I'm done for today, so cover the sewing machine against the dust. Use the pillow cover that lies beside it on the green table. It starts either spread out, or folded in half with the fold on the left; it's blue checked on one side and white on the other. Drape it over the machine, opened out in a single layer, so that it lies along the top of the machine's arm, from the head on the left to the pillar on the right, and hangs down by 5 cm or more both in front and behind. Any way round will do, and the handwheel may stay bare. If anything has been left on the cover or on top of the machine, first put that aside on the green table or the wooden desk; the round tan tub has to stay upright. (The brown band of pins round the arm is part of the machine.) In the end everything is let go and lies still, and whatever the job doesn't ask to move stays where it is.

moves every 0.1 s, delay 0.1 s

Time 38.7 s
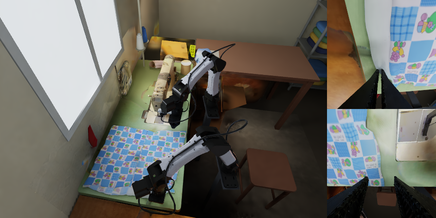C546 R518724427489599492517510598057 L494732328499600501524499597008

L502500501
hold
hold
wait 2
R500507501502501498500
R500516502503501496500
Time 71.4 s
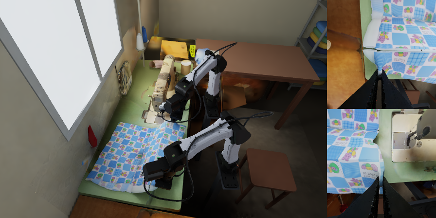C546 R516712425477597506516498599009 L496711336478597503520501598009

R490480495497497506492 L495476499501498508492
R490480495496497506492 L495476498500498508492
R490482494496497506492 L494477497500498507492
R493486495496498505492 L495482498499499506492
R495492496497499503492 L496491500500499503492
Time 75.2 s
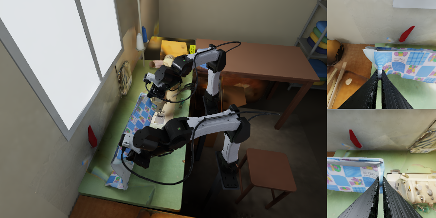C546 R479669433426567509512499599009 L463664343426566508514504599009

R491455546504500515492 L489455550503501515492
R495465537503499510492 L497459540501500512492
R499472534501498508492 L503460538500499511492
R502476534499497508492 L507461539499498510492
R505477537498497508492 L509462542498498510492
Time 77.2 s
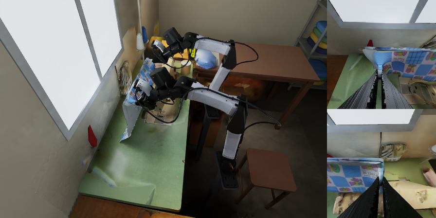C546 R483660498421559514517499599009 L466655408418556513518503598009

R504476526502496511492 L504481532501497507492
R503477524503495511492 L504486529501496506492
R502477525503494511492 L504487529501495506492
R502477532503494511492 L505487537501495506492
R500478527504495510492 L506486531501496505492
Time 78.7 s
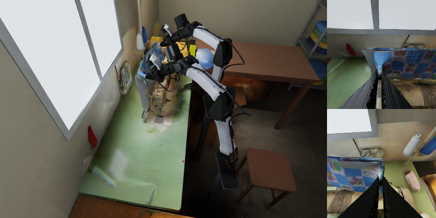C546 R495657541417553514518502598009 L476651453415550516519502598009

R530487504501493496492 L538498503496495493492
R535494497500493493492 L543502497494495491492
R538496494499494492492 L545504495494496490492
R540502492499495492492 L547510494493496490492
R540509489498494491492 L548517490493496490492
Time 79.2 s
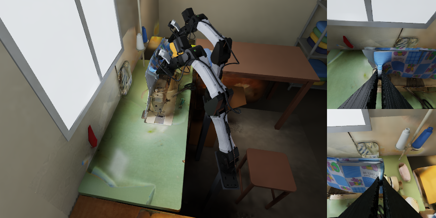C546 R510654548422561514518500598009 L492649459421560515519500598009

R536512487498494492492 L543519490493496491492
R534515485498494493492 L541521489495497492492
R531518484499494495492 L543516486497498494492
R530521482498495496492 L543513484498499495492
R529522483499497497492 L539513486500500496492
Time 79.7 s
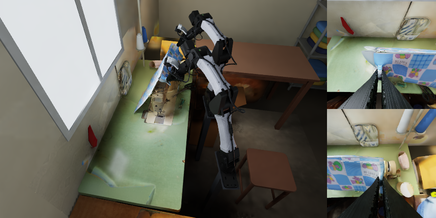C546 R524663547430571509514502599009 L504662458429570507516506599009

R526519485501498498492 L534518488500500496492
R522518486502498498492 L530521489500500496492
R518522490504499502492 L527524492501501500492
R516527493505499505492 L525526494503502504492
R513525495505499508492 L523522496504502507492
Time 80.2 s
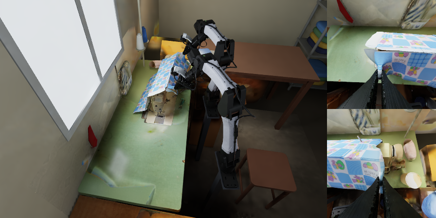C546 R535677543435576505513505599009 L515675454434575504514508599009

R506523498507499511492 L517520499505502510492
R500522500508499513492 L511521501505501511492
R497518499508499513492 L508518500505501511492
R494514501508499515492 L504515501505501513492
R492509502508499517492 L503510502506501515492
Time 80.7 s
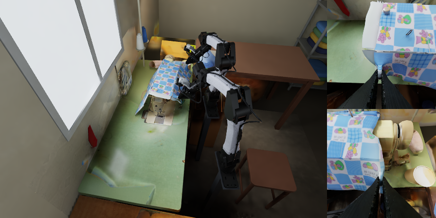C546 R540693541432573506514505599009 L520691452431572505515508599009

R491508501507499518492 L502507501505501516492
R492502501507499515492 L502501501504502514492
R491499501507499514492 L500497501504502514492
R491496501507499514492 L499494500503502513492
R492496501506499513492 L500492499502502513492
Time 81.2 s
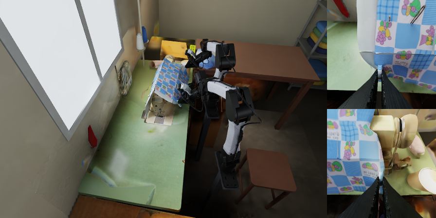C546 R539701542423564508513503599009 L520699453423564508514505599009

R492496500505499512492 L500491499501502513492
R492496500505500512492 L500490498501502512492
R492498499504500511492 L500491498501502512492
R493497499504500511492 L501491498501502512492
R494493500504499510492 L502489498500502510492
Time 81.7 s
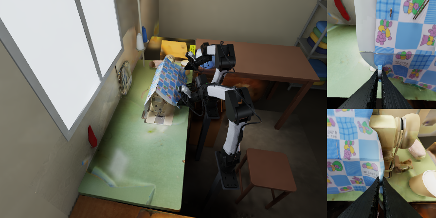C546 R537705542418556509513502599009 L518703453418556509514504599009

R495491500503499508492 L503486499500502509492
R495490500503499507492 L503484498499502507492
R496491499502500506492 L503485497499502507492
R496492498502500506492 L504485497499502506492
R496493497501500505492 L504486497499501506492
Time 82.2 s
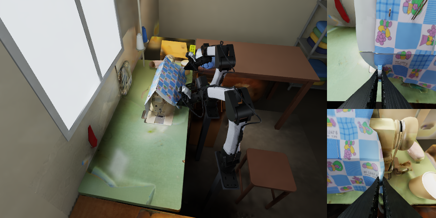C546 R537704543416554510513501599009 L518703454416554510514503599009

R497493497501500504492 L503487497499501505492
R497492498501499503492 L502490498499501503492
R498495498 L501495498
R499498498
L501503500
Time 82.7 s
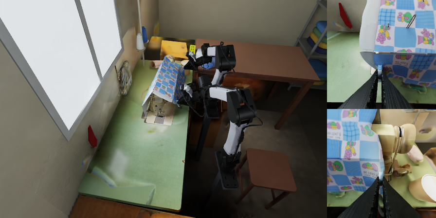C546 R536703542414550511513500599009 L519699453414549511515505599009

L501504500
L501504500
L501503500
L501503500
L501503500
L501503500
L501503500
L501503500
L501503500
L501503500
L501503500
L501503500
L501502500
L501502500
L501502500
R499498504501500501492 L500500504500500500492
R499496507 L499498508
R498494510501500502492 L498496510500500502492
R497493512 L498495513
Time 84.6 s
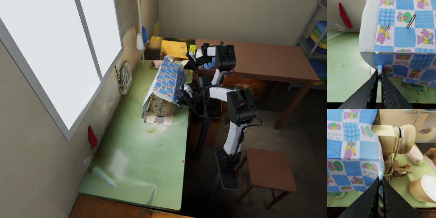C546 R535702543414550511512500599009 L519699453414550511515505599009

R498495512 L497494514
R498497512499501502492 L495494514
R498497512 L495493513500499503492
R498497511499500503492 L496493512499499503492
R497498509 L496494510499499503492
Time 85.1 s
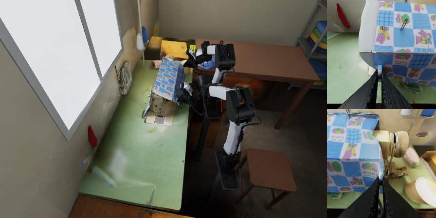C546 R535700546413548512512498599009 L519697456414549512516503599009

R498500507 L496495508499499503492
R498501505 L497496506499499503492
R498501505 L497496506499499503492
R498500505 L497496506499499503492
R498500505 L497496506499499503492
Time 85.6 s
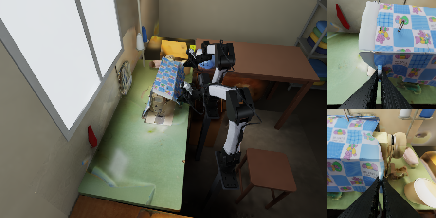C546 R535699547413548512512498599009 L518697457414549512516503599009

R499500505 L497497505
R499500503 L498497504
L499498502
L500498502
hold
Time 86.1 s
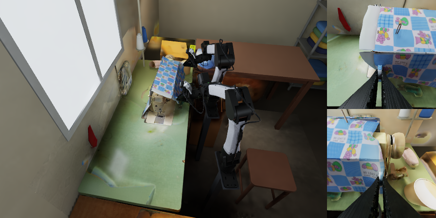C546 R535700548412547511512499599009 L518696458412547511515505599009

hold
hold
hold
hold
R500501500499500500532 L500500500500500500532
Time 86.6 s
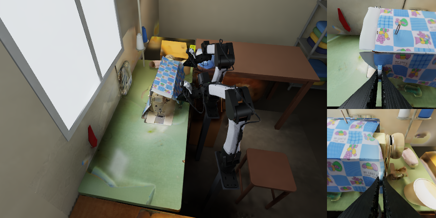C546 R535699548412546512513499599009 L518696458412547511515505599009

R500501500499500499532 L500501500500500500532
R500501500500501499524 L500501499500500500524
L498503496
L498504495
L498504495
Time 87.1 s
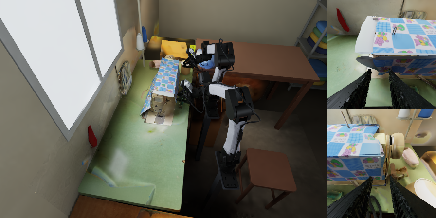C546 R534699548412546511513501599039 L518695460412546513516503599040

R517486501500500492500 L513489487497499492500
R533471502498500485500 L528474478496499485500
R547458503498500479500 L541458471495499480500
R555462497495500475500 L550448463496499477500
R539488485490498480500 L539462463495499482500
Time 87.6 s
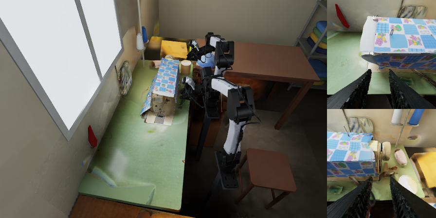C546 R543685554417554517515493599039 L524688459418556513517503599040

R523507479488497486500 L524483464494498487500
R511517479488496491500 L512502470492497492500
R507514486492497494500 L508506477493498495500
R506510492495498495500 L505501483496498497500
R505507495497499496500 L504500486497499498500
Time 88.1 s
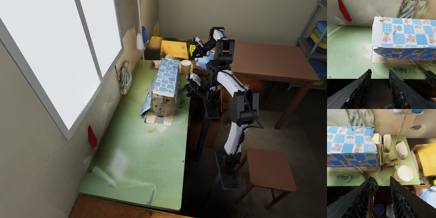C546 R550683550424564511513499599039 L531681453425565511516503599040

R504505497498499497500 L504498488498499498500
R502503499 L503497491
L502496494
L501497497
hold
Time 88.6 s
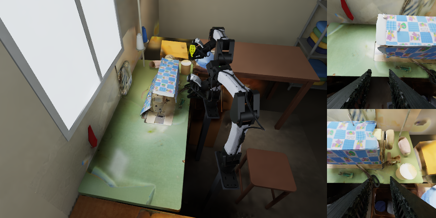C546 R551685549426567508512501599039 L532681450426567509515504599040

hold
hold
hold
hold
hold
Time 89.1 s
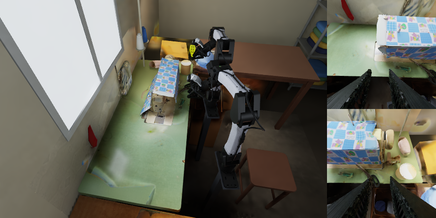C546 R551684549426567508512501599039 L532681450426567509515504599040

hold
hold
hold
hold
hold
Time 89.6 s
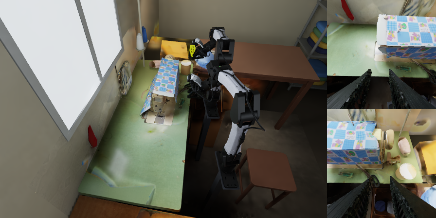C546 R551684549426567508512501599039 L532681450426567509515504599040

hold
hold
hold
hold
hold
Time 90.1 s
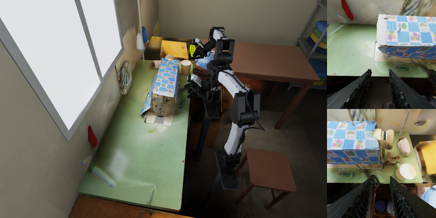C546 R551684549426567508512501599039 L532681450426567509515504599040

done
